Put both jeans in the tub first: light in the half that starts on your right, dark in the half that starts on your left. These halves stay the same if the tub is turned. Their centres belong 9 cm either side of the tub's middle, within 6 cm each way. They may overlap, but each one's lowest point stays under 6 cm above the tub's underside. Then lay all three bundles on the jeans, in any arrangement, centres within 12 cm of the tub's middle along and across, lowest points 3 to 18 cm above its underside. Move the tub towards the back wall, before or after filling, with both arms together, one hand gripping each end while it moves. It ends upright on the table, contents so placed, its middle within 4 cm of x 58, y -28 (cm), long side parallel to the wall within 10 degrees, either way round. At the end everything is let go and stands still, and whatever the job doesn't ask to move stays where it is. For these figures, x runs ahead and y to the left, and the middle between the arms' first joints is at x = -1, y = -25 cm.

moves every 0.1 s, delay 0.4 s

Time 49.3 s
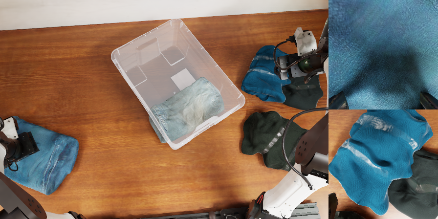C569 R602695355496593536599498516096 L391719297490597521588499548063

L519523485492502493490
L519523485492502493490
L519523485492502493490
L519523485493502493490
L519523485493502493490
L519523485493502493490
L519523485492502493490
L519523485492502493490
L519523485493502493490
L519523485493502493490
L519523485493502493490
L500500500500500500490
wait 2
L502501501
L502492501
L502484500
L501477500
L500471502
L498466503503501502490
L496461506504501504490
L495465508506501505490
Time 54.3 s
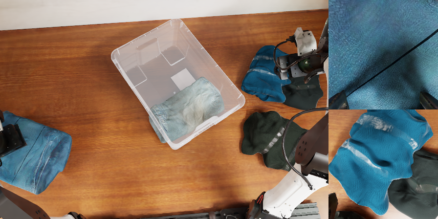C569 R602695355496593536599498516096 L392698296491598519588498548063

L501465505
L504467507
L512472512502505502490
L518476515503510502490
L528482518505516503490
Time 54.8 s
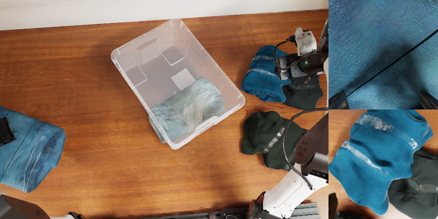C569 R602695355496593536599498516096 L391682297491598520588499548063

L534484519506521504490
L540488522506523504490
L541495522505524504490
L529504515502517502490
L529506514501516501490
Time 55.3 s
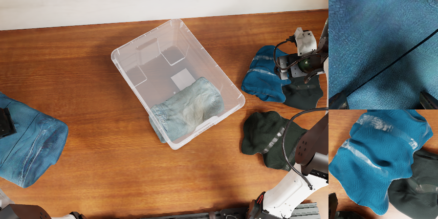C569 R602695355496593536599498516096 L398672301490596525593500538063

L531505516502517503490
L526504514502515502490
L528503513502516503490
L531503515503517503490
L526504513502514503490
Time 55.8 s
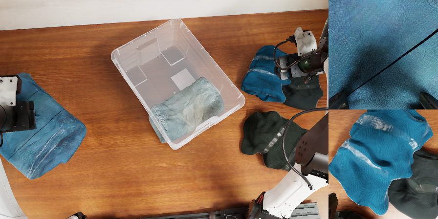C569 R602695355496593536599498516096 L412669308494594535599502511063

L528503513502515503490
L531503516503517504490
L526503514502515503490
L528503514502516503490
L530503516503517504490
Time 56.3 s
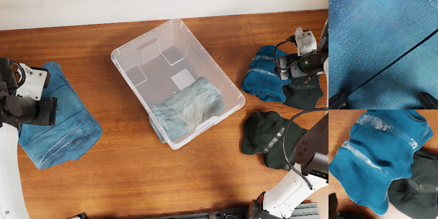C569 R602695355496593536599498516096 L424668314499592540599506490063

L526503515502514504490
L528505515502516504490
L531505517502517504490
L525506516501515504490
L528507517501516504490
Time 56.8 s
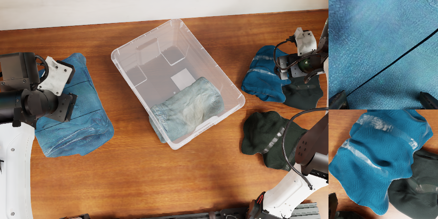C569 R602695355496593536599498516096 L437667320505589546594511468063

L530507522502517505490
L526506521502515504490
L529505522502516504490
L532501525504518504490
L528499524504515503490
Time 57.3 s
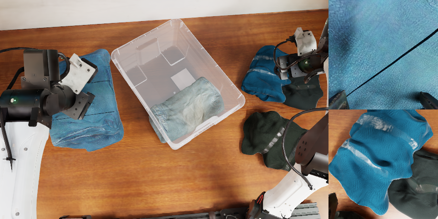C569 R602695355496593536599498516096 L449666324512587548585517450063

L530498524504516504490
L534498525505518504490
L529499523504515503490
L532500523505517503490
L535499525505519504490
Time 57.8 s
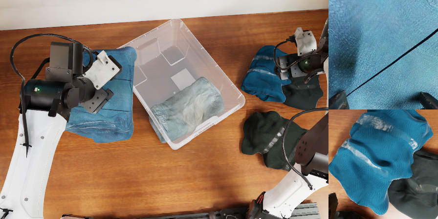C569 R602695355496593536599498516096 L460667329519586548571522433063

L531499523505516503490
L535499523505518503490
L537499524505519503490
L532499521504516503490
L536500521504518503490
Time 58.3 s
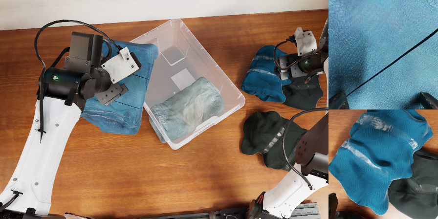C569 R602695355496593536599498516096 L472666335525584548554529421063

L538499523505520503490
L533500520504517502490
L536502518504519502490
L539502520504520503490
L534501518504517502490
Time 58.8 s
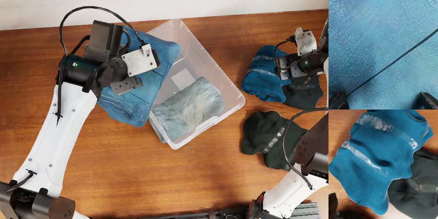C569 R602695355496593536599498516096 L482665340531583546538534414063

L537502517504519503490
L540502518504520503490
L534501518504517502490
L533509518504518502490
L531515519503519503490
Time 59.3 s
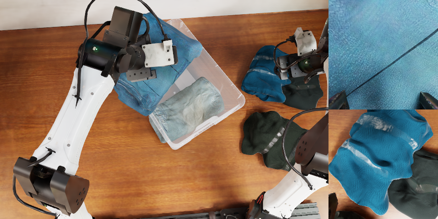C569 R602695355496593536599498516096 L496664347539582543514540410063

L524523522501515503490
L516532520498510503490
L507538516496506503490
L502537516497503503490
L499536517497502502490
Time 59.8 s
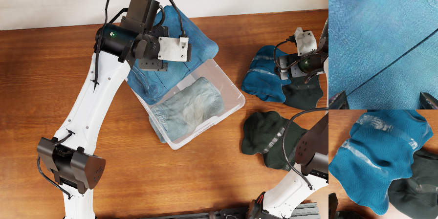C569 R602695355496593536599498516096 L506665354544581538494545411063

L498538519497501502490
L495544518495500503490
L495547517494500503490
L496545515494500503490
L499542514495500502490
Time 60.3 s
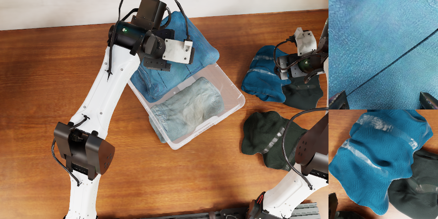C569 R602695355496593536599498516096 L508676359542585532485541410063

L500540512495500502490
L500539511495500502490
L500538511496500502490
L500536509496500502490
L499532509496499502490
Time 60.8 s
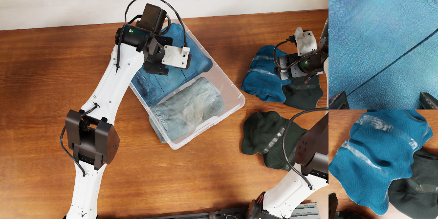C569 R602695355496593536599498516096 L507692362538589524483532407063

L499522508
L499519507
L498518506498499501490
L499520505
L498523505497499501490
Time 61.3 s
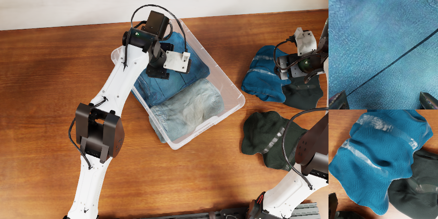C569 R602695355496593536599498516096 L507704363536592518482526405063

L498523504496499501490
L498524505496499501490
L498526504496499502490
L497524502496499502490
L497523501496499502490
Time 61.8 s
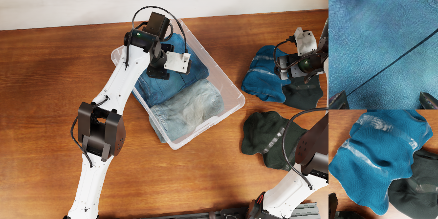C569 R602695355496593536599498516096 L507706364535592518482526405063

L497522501496500502490
L497522501496499502490
L497522501496499502490
L496522500496499501490
L496520499496500502490
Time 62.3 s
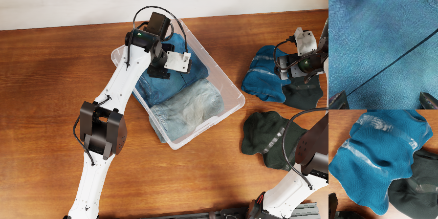C569 R602695355496593536599498516096 L508707365535592518482525405063

L496516499497499501490
L497513499
L497510498
L497510498
L497510498
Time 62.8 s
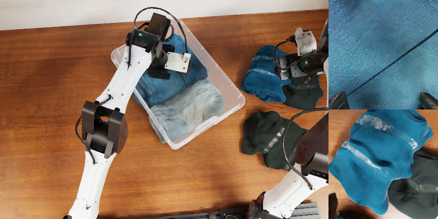C569 R602695355496593536599498516096 L508709365535592517482524405063

L497508498
L498506497
L498506497
L498506497
L498506497
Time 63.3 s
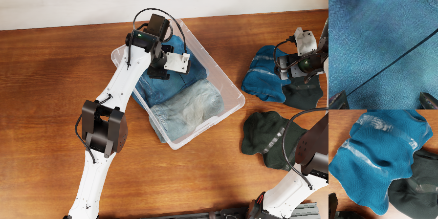C569 R602695355496593536599498516096 L508711366536592516483524404063

L498506497
L498506497
L498506497
L498506497
L498506497
L498506498
L498506497499501502514
L499505497499501502512
L498505497498501502510
hold
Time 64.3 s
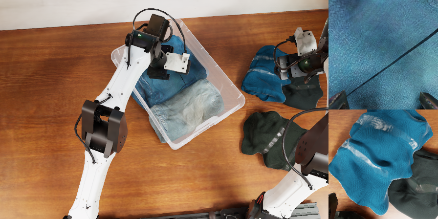C569 R602695355496593536599498516096 L507711366536592516483524404063

L501498500
L501498501
L496484498502500500500
L491470495503500499500
L487458491504500499500
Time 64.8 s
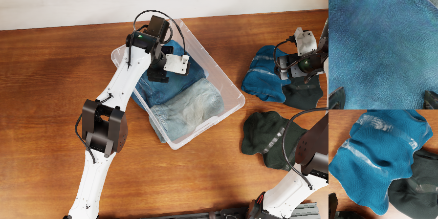C569 R602695355496593536599498516096 L507713365534593515482522404074

L484444491506499498500
L485435494509499497500
L489429495511500495500
R497514505 L487433495509499494481
R494528510 L482440496506497493481
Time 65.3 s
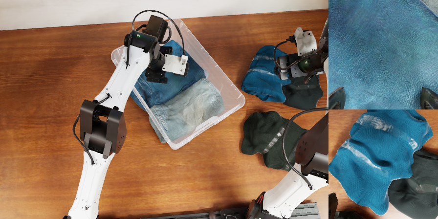C569 R602695355496593536599498516096 L505710363533593514482521404074

R492538510 L481448498505497492491
R489547508495499502500 L478455504505494489500
R487551510495499502500 L477458505505492485500
R488547510496500501500 L477461505504491484500
R489546508496500501500 L473467505502489483500
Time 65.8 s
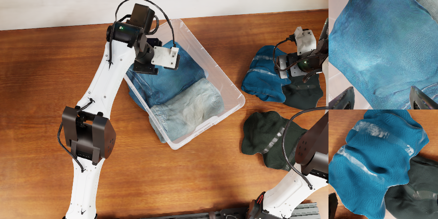C569 R603697358498592540599496516096 L497695362534592519485525404056

R491545508496501501500 L472472505501488482500
R493539506496501500500 L478474503501490483500
R494534503496501500500 L477472504501489483500
R494528502497501500500 L476470505501489482500
R495523502497501500500 L480470505502490483500
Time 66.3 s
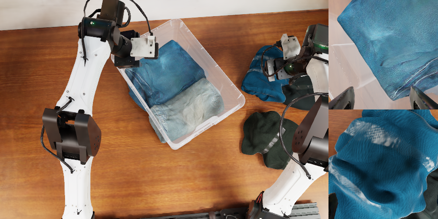C569 R600713363496592539598497517096 L483691366542588524500526403056

R495525501496500500500 L476472506502489483500
R494528502496500500500 L474475507501488482500
R494530502496500500500 L479477505500490484500
R493529498495500500500 L476480506500489483500
R494527496494500499500 L478483508500490484500
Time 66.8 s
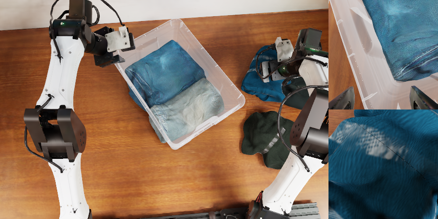C569 R600720366496592540599498517096 L468690370551582528519521404056

R495527496494500499500 L480485509500491484500
R495526495494500499500 L489488508500494487500
R495526495494500499500 L493489506500495488500
R495526495494500499500 L494488506500495489500
R496525493493500499500 L493488506500495490500
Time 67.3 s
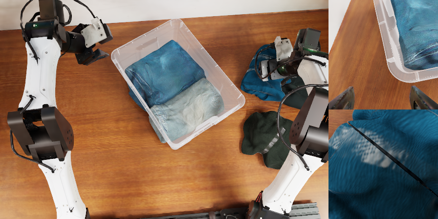C569 R599721368495591542599498516096 L454687373557574535537515408056

R497524492493500499500 L492488506500495491500
R496524493493500499500 L495489504500496491500
R496524493493500499500 L497490503500497492500
R497524492493500499500 L497489503500497492500
R497524492493500499500 L497489503500497492500
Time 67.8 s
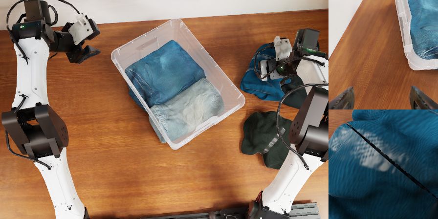C569 R599722369495591542599498516096 L448687376561569539545510411056

R497524492493500499500 L497490503500497492500
R497523492493500499460 L500490502500498493500
R497524492493500499460 L503490501501499494500
R499524491493500499460 L504489501501500495500
R499524491493500499460 L505490501501500495500
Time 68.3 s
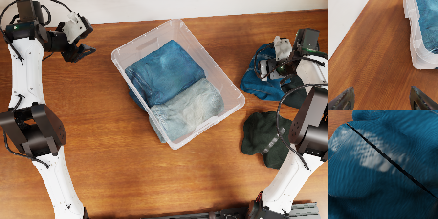C569 R599722369495591542599498516096 L444687377562567541549507413056

R499524491493500499460 L504490501501500496500
R499524491493500499490 L504490501501500496500
R499524491493500499490 L503491501501500497500
R499524491493500499490 L503494500
R499524491493500499490 L502498500
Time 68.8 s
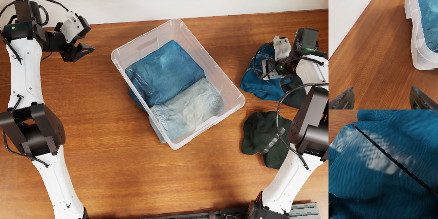C569 R598722369495591542599498517080 L443687377563566541551505414056

R499524491493500499490
R499524491493500499490
R499524491493500499490
R499524491493500499490
R499524491493500499490
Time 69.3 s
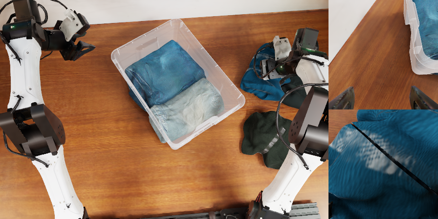C569 R598722369495591542599498516080 L444685378565564542551504414056

R499524491493500499490
R499524491493500499490
R499524491493500499490
R498524491493500499490
R500500500500500500490
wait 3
R500493499
R500485499
R500477500
R501469503
R502462506503500499490
R503456509505500498490
R504460511507500498490
R503465512508500497490
R502469510507500498490
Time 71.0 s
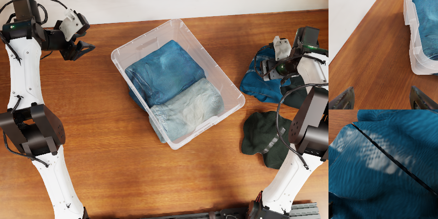C569 R598721366493593537599501516080 L444685378565564542551504414056

R502470509507500498490
R502470510507500498490
R502470510507500498490
R502472508507500498490
R501477505506500499490
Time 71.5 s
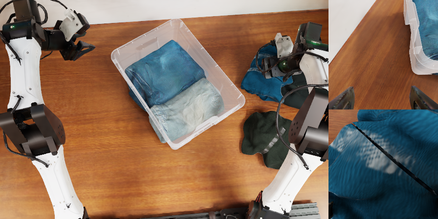C569 R598718367493593536599501516079 L444685378565564542551504414056

R500484503504500499490
R500492502
hold
hold
hold
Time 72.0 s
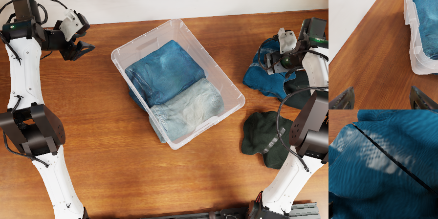C569 R599711369495591540599498516079 L444685378565564542551504414056

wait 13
R500494500
R500486500
R500476501
R501468503
R500464503503500500490
R500463503503500499490
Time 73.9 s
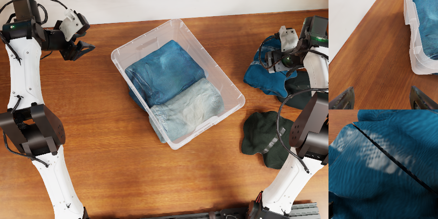C569 R599709369495591541599498516079 L444685378565564542551504414056

R500462501503500499490
R500460502504500499490
R499460502504500499490
R498460501504500499490
R492461501504500500490
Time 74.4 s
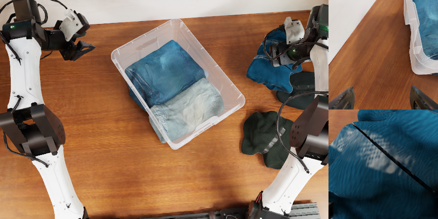C569 R599699369495591540599498516079 L444685378565564542551504414056

R487465500503501500490
R475472498503504501490
R466477497503507502490
R474484496502507502490
R473492494501508503490
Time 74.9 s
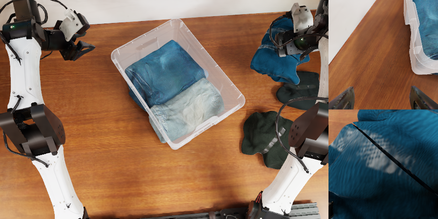C569 R597685370495590543598497517079 L444685378565564542551504414056

R472501493500509503490
R479506493499509502490
R473505492499508502490
R470503492500509502490
R478502493500509502490
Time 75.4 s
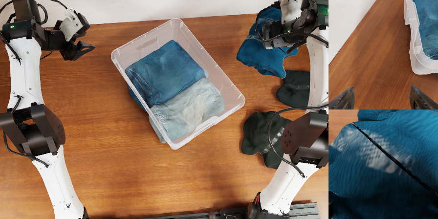C569 R585676371495588548599498515079 L444685378565564542551504414056

R475501493500509502490
R473502493500510502490
R480504493499509501490
R475503493500509502490
R473503494501510502490
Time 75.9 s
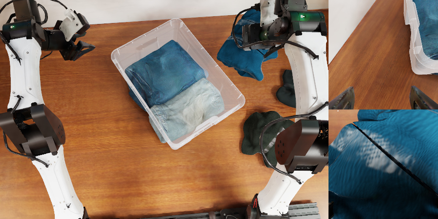C569 R571677370495587549600501509079 L444685378565564542551504414056

R480503494500509501490
R476502493500509501490
R475502494501510501490
R482502495501510500490
R477503494501510501490
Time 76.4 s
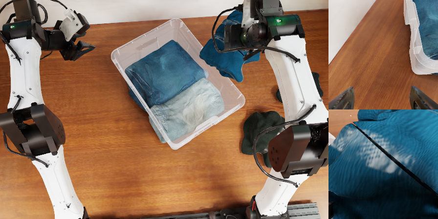C569 R558676369496586551600503501079 L444685378565564542551504414056

R475503494501511501490
R482504496501509500490
R478504497501509500490
R476504499501511500490
R482504501501510500490
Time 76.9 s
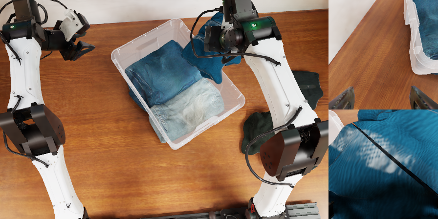C569 R544676368497585552600506495079 L444685378565564542551504414056

R476505502501510500490
R474511503500511500490
R481513504499510499490
R476514502499510499490
R474512503500511499490
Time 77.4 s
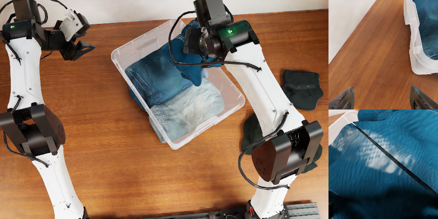C569 R530674365498584555599510489079 L444685378565564542551504414056

R480511504500510498490
R477513503500510499490
R475515505500511499490
R481514506501510498490
R483524508500509497490
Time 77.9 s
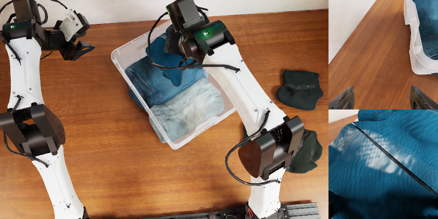C569 R517674365499583556598513482079 L444685378565564542551504414056

R487532511499508496490
R492541516498507495490
R496548517497505495490
R499549517497504495490
R502549515497504494490
